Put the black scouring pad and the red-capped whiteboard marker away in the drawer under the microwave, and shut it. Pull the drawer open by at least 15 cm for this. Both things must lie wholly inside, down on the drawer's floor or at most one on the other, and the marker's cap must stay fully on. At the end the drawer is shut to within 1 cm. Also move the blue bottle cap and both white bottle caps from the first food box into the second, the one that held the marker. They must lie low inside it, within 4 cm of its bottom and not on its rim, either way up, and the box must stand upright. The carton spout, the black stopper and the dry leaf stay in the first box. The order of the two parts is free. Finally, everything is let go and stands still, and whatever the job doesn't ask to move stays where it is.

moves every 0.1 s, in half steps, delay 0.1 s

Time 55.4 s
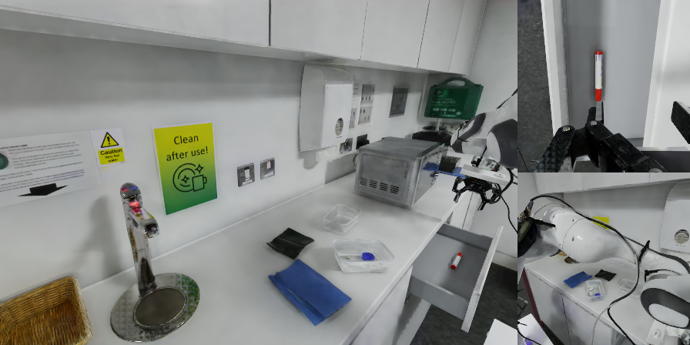C519 R701614469493600507432490572070e645521366

R427494476500498500500
R427498478
R417498480
R432496483
R426494484
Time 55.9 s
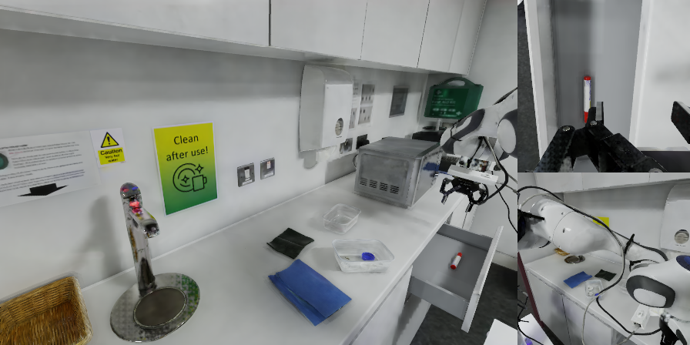C519 R688614466492599506431490572070e642516359

R424494485
R416496482504500497500
R433494487
R429494486
R426494484
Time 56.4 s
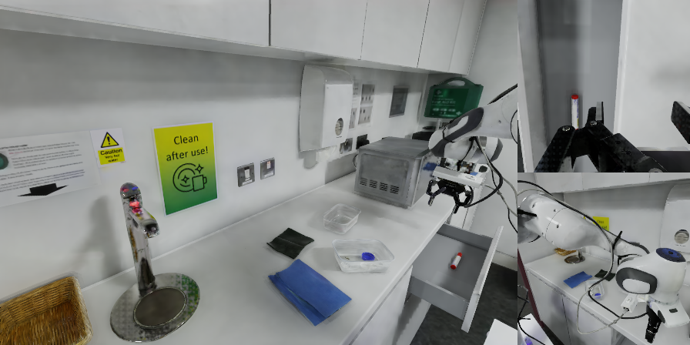C519 R674615463492599506430490571070e641512352

R416494484504500497500
R431494489
R425494489
R423494489504500499500
R412494487
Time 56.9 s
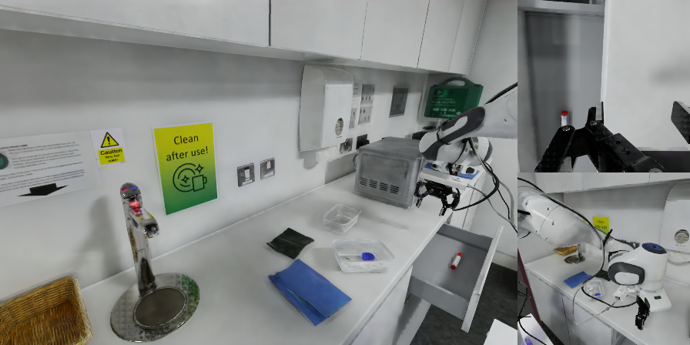C519 R659615460492599506430489571070e641510346

R432494491
R430492492504498499500
R425494490
R415494490
R432494493
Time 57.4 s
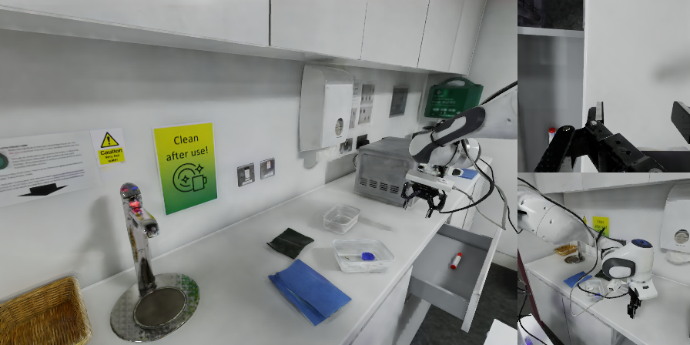C519 R644615457490599507429489570070e641508342

R428494492
R426494492
R415494490506500497500
R432494493
R430494494
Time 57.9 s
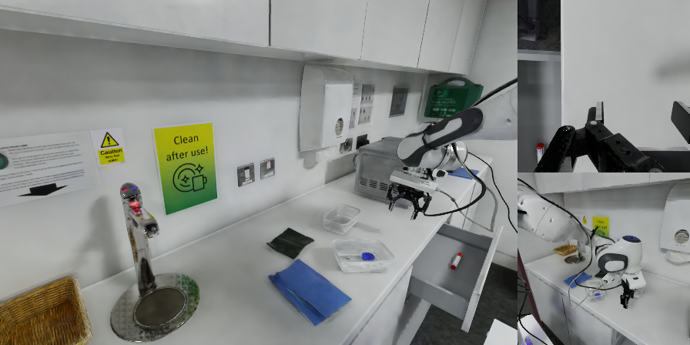C519 R629616455491599507428488569070e641508339

R428494492
R415494492504500499500
R432494495
R430496496
R428496494
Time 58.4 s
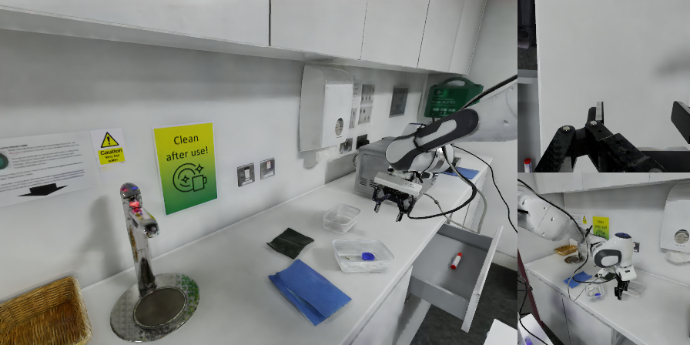C519 R615616452490599507428488568070e639507338

R416496494
R430496496504500499500
R428496496
R427498498
R416498496
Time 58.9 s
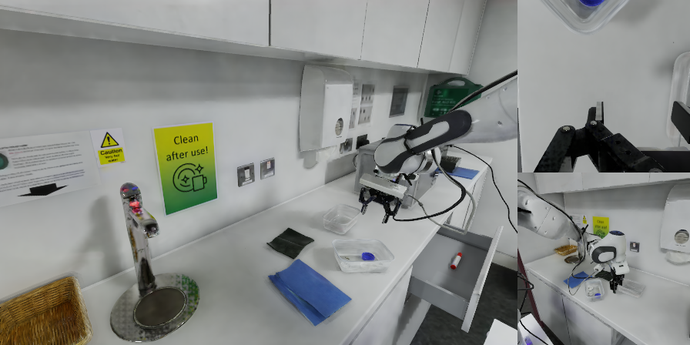C519 R599616449489599508427487567070e637507337

R431498502
R425500503504500497500
R422500505
R410502507
R427502513
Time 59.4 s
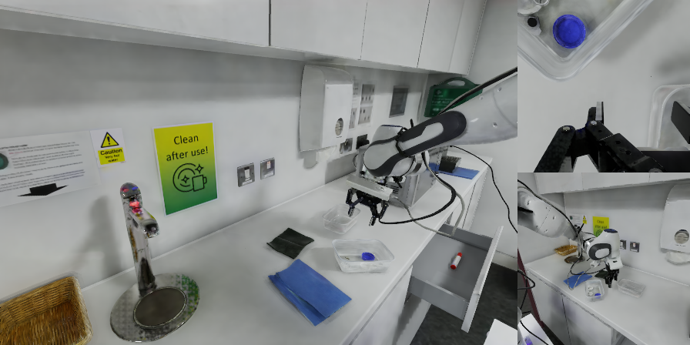C519 R586616445488599508427486567070e635508337

R421504514506500497500
R417504514
R407504512
R421504514
R417506514
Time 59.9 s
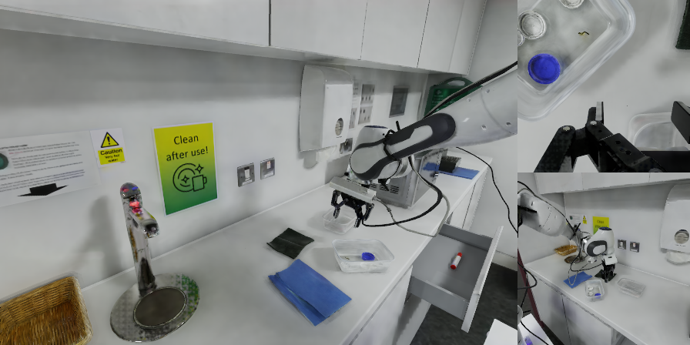C519 R572616442488599509426485565070e630509338

R413506515
R401506513
R417506512502502498500
R413506511
R408508510502500500500
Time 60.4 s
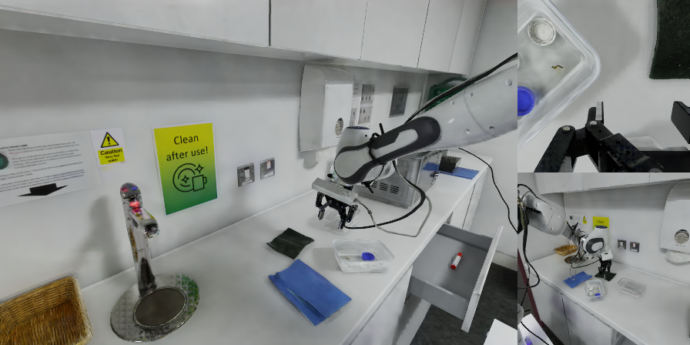C519 R559616440489599510425485565070e624510339

R402506507
R414506507
R420506508
R431506510
R437506511
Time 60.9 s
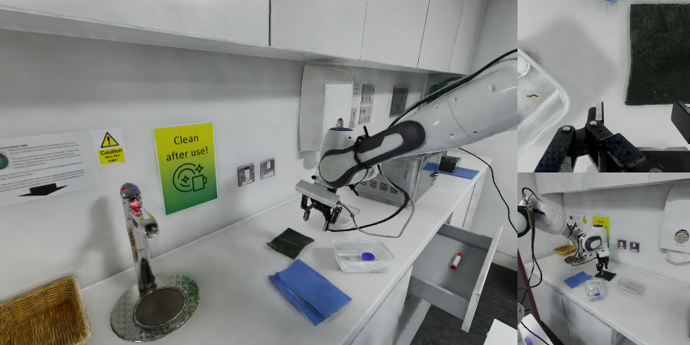C519 R545616439488599511425483564070e619513340

R443506510
R449506509
R454506506
R458506505
R462506504
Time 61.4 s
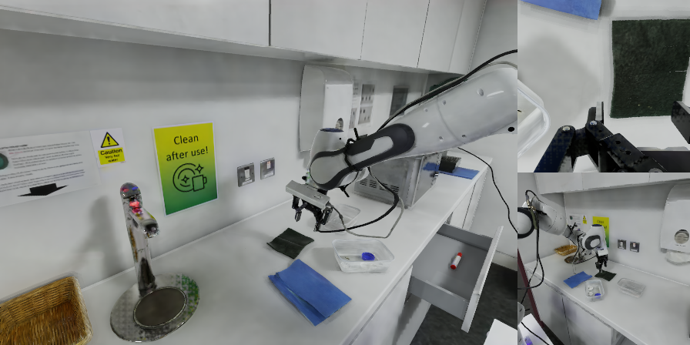C519 R539617439488598512425483564070e615514341

R464504504
R464504504
R468504503
R474504504
R479506506
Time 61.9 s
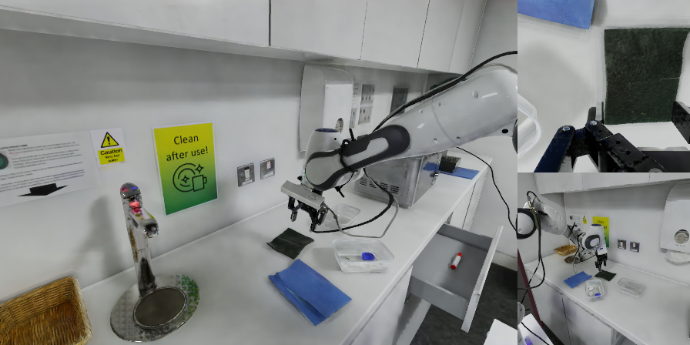C519 R536617438488598512425483564070e613515342

R483506505
R483504505
R485504507
R489502506
R495502505
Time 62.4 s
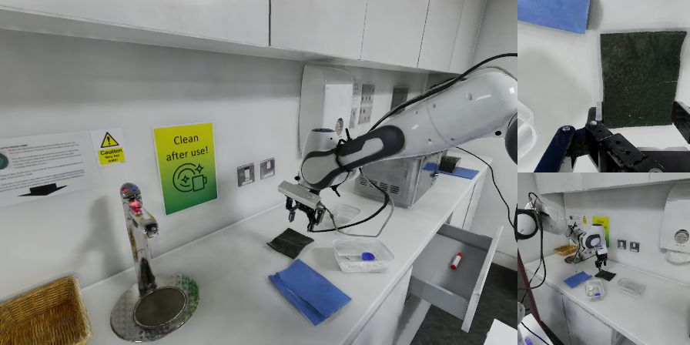C519 R534617439488599511425484565070e612516343

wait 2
R504498499
R504498497
R504498497
R504498497
R504498497
R504498497
R504498497
R501498496
R501498496
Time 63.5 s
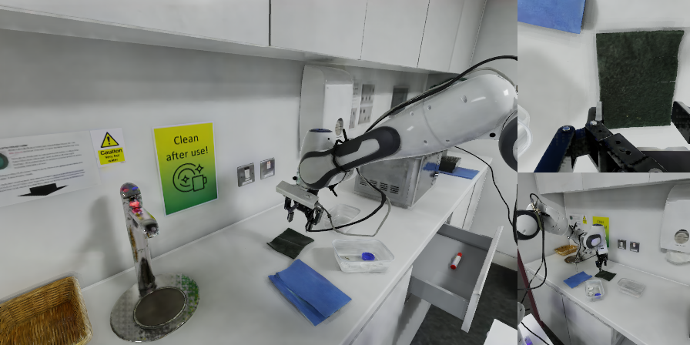C519 R533617439489599511426484565070e611517343

R501498496
R501498496
R504498497
R504498497
R504500497
R504500497
R502502498
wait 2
